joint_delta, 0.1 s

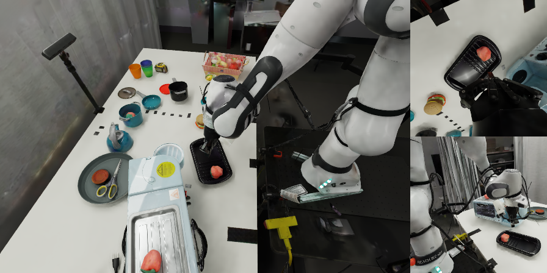R joints -18 9 15 -149 27 163 -2, 461 -12 118, 11 17 -98, 42 89 20, 1. Camera 411 467 823, 8 -63 -78, -99 -13 0

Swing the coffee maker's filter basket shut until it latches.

R412529551571635431222499
